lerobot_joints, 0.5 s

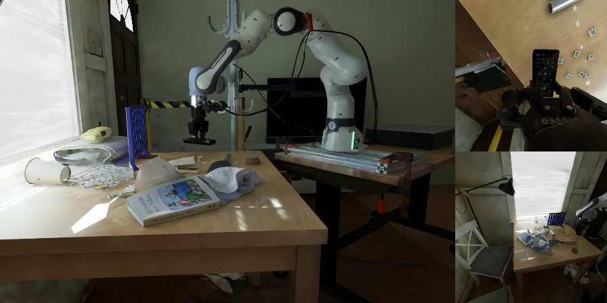R joints -28 37 -21 -105 20 140 8, 444 -469 69, 2 0 -100, 92 40 2, 55. Camera 1162 720 278, -59 -79 -19, -80 60 -1
{"j1.pos": -27.5, "j2.pos": 36.6, "j3.pos": -20.6, "j4.pos": -105.5, "j5.pos": 19.8, "j6.pos": 140.4, "j7.pos": 7.7, "grip.pos": 62}

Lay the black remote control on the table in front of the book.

{"j1.pos": -25.0, "j2.pos": 32.4, "j3.pos": -22.7, "j4.pos": -108.7, "j5.pos": 16.9, "j6.pos": 138.3, "j7.pos": 11.1, "grip.pos": 17}
